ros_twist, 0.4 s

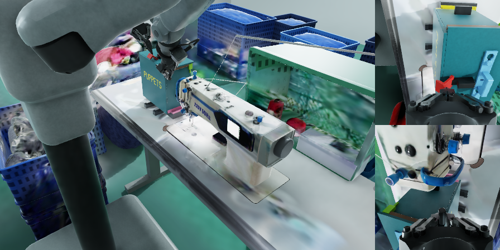R 439 101 221, 31 50 -81, -94 1 -35, 14. L 448 238 277, 15 -50 -85, 99 7 14, 0. Camera -124 -763 711, 50 65 -58, 80 -61 0

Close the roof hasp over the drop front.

right_twist: {linear: {x: 0.000, y: 0.000, z: 0.000}, angular: {x: 0.00, y: 0.00, z: 0.00}}
right_gripper: {position: 0.007}
left_twist: {linear: {x: -0.013, y: 0.000, z: -0.019}, angular: {x: 0.00, y: 0.00, z: 0.00}}
left_gripper: {position: 0.000}
